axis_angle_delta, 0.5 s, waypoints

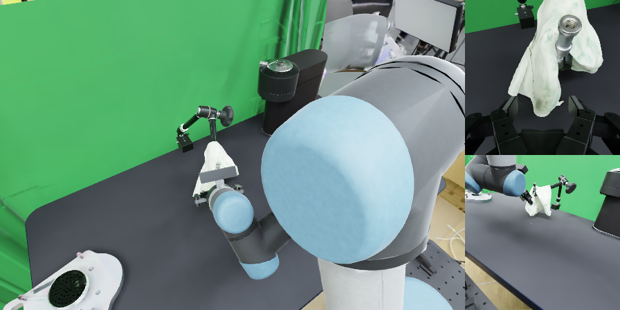R 485 162 94, 69 -15 -71, -22 -98 0, 65. Camera 57 334 748, 60 -32 -73, -47 -88 0

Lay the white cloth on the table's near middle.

position: 1.0 -0.3 -0.6; rotation: -0.92 -0.38 0.00 0.5; gripper: 0.7
